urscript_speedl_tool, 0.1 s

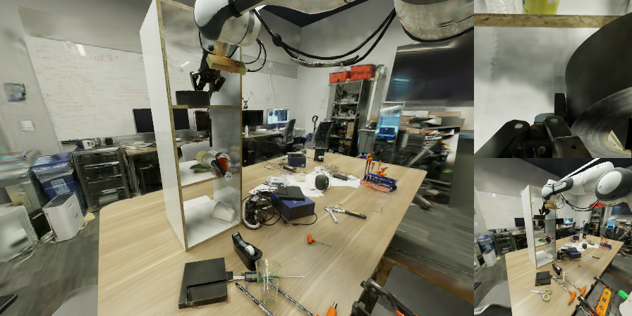R -130 -43 717, -33 84 44, -80 0 -60, 31. Camera 601, 0 28 96, 100 1 0

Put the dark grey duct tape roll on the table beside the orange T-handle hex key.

speedl(in_tool([-0.001, 0.004, -0.001, 0.00, 0.00, 0.00]), a=5)
rq_move(255)
